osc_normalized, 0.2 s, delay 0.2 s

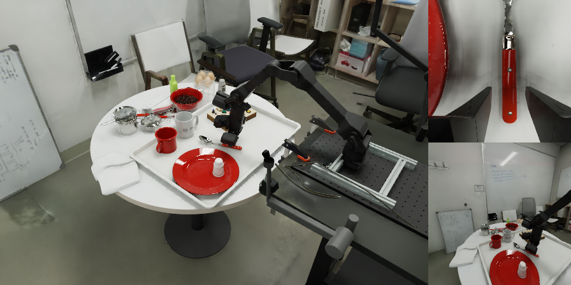R 465 54 34, 9 5 -99, 38 -93 -1, 33. Camera -165 932 915, 49 -60 -63, -77 -64 1

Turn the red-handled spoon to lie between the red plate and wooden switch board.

[0.009, -0.001, -0.019, 0.000, 0.000, 0.000, 0.34]
